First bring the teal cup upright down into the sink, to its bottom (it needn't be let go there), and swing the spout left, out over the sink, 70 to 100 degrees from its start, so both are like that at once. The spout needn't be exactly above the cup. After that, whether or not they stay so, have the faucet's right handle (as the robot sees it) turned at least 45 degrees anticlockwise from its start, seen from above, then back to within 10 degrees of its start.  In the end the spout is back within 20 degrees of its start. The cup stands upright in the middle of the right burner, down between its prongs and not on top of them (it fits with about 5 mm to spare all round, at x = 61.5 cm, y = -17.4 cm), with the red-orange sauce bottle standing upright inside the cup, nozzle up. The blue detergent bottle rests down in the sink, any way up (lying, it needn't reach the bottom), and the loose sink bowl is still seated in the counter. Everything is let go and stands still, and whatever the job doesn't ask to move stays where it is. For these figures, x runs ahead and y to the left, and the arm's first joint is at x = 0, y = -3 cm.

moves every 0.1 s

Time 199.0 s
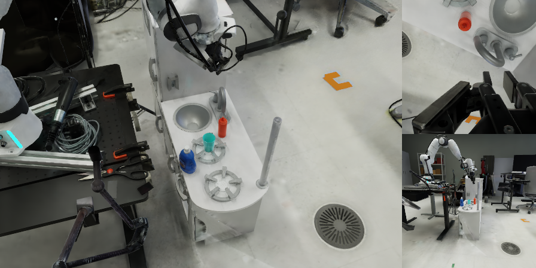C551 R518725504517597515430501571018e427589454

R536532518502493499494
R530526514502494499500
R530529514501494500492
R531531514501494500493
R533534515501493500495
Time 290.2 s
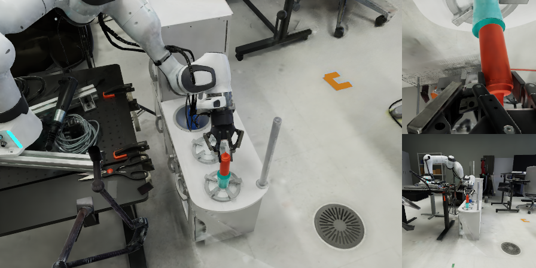C551 R524762434510571430599497512034e422646492

R499499493499501503490
R498497495500501503490
R497497496500501503490
R497497496500501503490
R496497496500501504490
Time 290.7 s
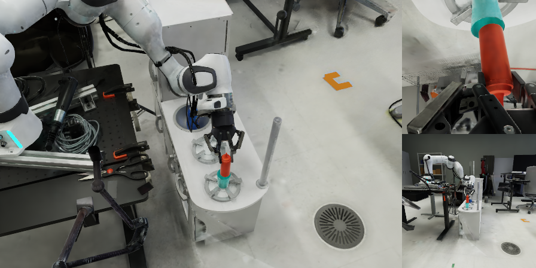C551 R525762433510570430599497512034e423646491

R496497496500501503490
R497497498501501503490
R497497500
R498497502
R498499502
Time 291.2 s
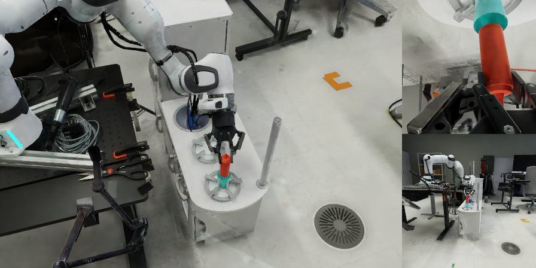C551 R524761432508571430599499510034e425644490

R498500501
R498501499
R498501498
R499501497
R499500497
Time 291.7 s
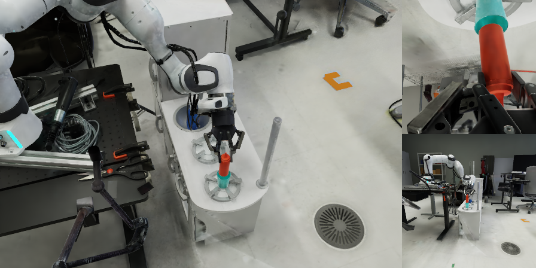C551 R524761433507571430599500510034e425644490

R499500497
R500500498
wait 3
R503502499
R505504499
R505504499
R505503499
R505503499
R505503500
R505503500
R505503500
R506503500
R506502500
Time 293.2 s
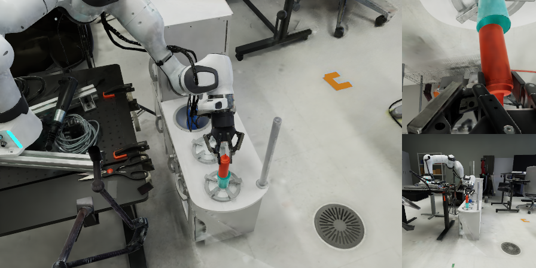C551 R524762432507571430599501511034e425644489

R505501500
R503500500
hold
hold
hold
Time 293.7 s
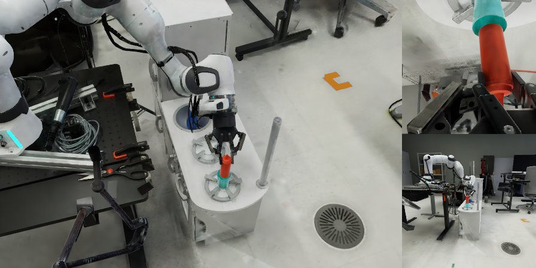C551 R525762432508571430599500511034e425645489

hold
R499503500
R498506501
R498509501
R498511501
R499510501
R499511501e506501493
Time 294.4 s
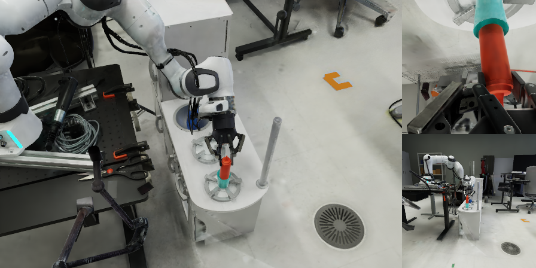C551 R525765432508570429599501512034e425647489

R499512502e508499492
R499511502
R499511502
R500511502
R500510503
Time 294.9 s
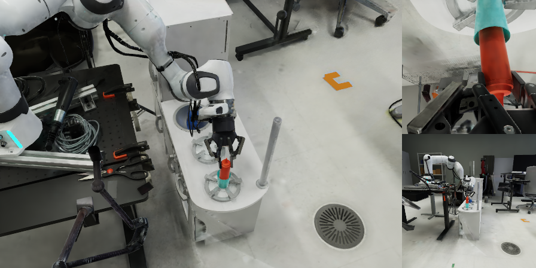C551 R525768432508571430599500511034e427648487

R499512503
R499512502e508499490
R499512502e509498490
R499512502
R500511502
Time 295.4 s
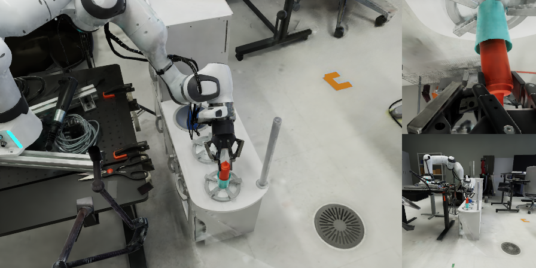C551 R524771432508570429599501511034e428650485

R500509503
R500510503
R499512503
R499512503e508499490
R499513502e509499489
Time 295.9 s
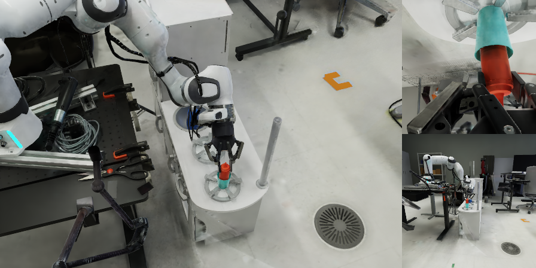C551 R524774432508570429599501512034e429651484

R499513502
R500510503
R500510503
R500511504
R499511503
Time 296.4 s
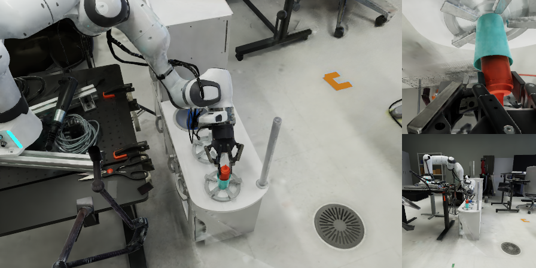C551 R525777432508571430599500511034e431652481

R499509503e507499491
R499507502e507497492
R499505502
R499502503
R498500503
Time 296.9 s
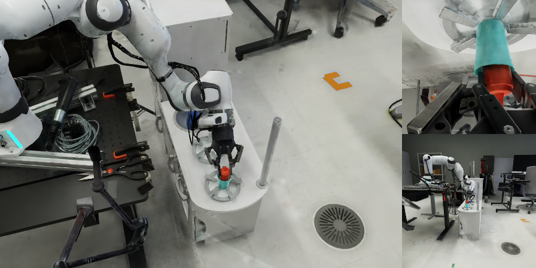C551 R525779432508570430599500512034e432653480

R498500502
R497499502
R498499502
R498499502
R498499501
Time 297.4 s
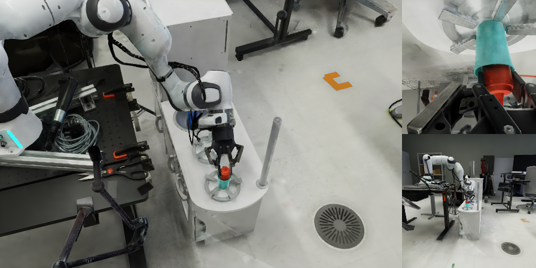C551 R525779432508571430599500511034e432652479

R498499501
R497499500
R497499500
R497499499
R498499499
R498499499
R498499499
R498499499
R498499499
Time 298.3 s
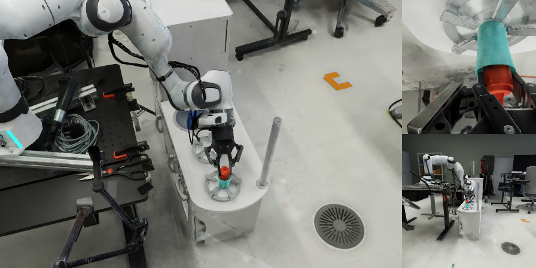C551 R524779432508571430599500511034e432652479

hold
hold
hold
hold
hold
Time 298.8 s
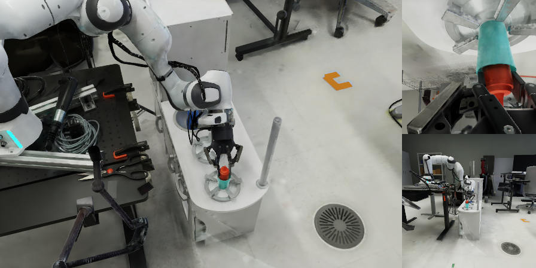C551 R524779432507571430599500511034e432651479

hold
hold
hold
hold
R502499500500500499529
R502499500500500499529
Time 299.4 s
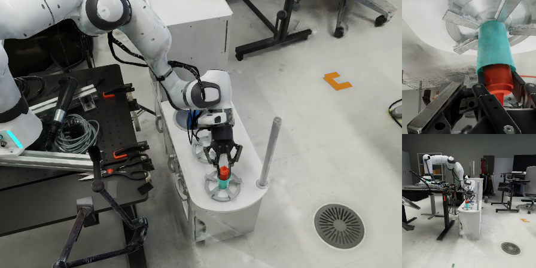C551 R524779432507571430599500511038e432651479

R502498500500500499529
R502498499500500500522
R499489505501500500513
R497480510502500500505
R494467521504497500500e495457512
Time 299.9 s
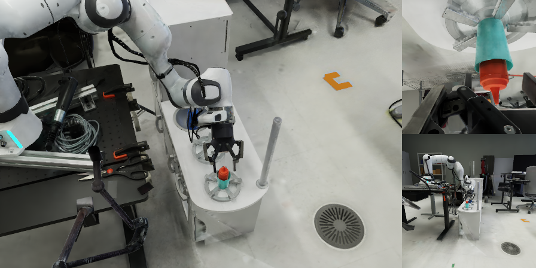C551 R524776434508571430599500511064e432648481

R491458529506493501500e491444516
R489461533507487502495
R487468535509482503495
R486478532509477504493
R486485528509475505500
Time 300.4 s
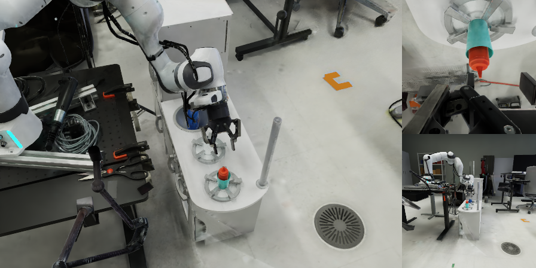C551 R524764445519575437596499527058e428633486

R488488525508474505494
R491488524507474505500
R493487525507474505493
R495486526507474505500
R496486527506474505494
